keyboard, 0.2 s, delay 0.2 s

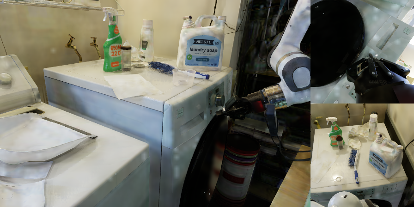R 258 317 710, -86 46 21, -51 -77 -39, 0. Camera 216, 1 37 93, 100 -4 0

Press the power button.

> a1 f1 w1
